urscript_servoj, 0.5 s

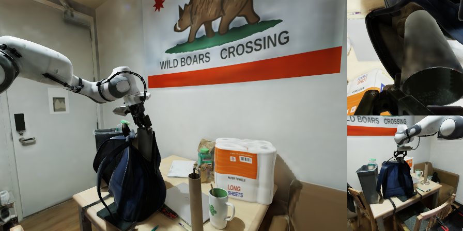R joints 8 27 -2 -78 -8 125 19, 775 68 390, 32 -7 -94, 21 98 0, 81. Camera 223 -619 574, 74 66 -11, 66 -75 -1
servoj([0.1412, 0.4760, -0.0267, -1.3612, -0.1411, 2.1759, 0.3332])
rq_move(22)

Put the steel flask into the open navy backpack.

servoj([0.1337, 0.4326, -0.0277, -1.4818, -0.1410, 2.2655, 0.3396])
rq_move(136)
